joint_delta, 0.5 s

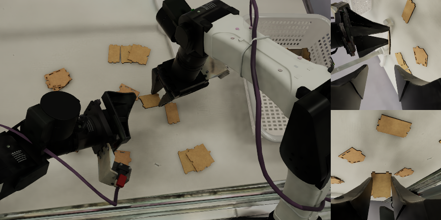R joints 32 115 94 -67 -8 96, 303 -46 93, -6 13 -99, -89 -45 -1, 32. L joints -45 70 29 11 17 100, 256 30 144, 38 -80 -47, -20 42 -88, 44. Camera 21 5 719, 37 -9 -93, -2 -100 9

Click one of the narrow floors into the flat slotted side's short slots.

R513489513473503529489 L500500498501500500501
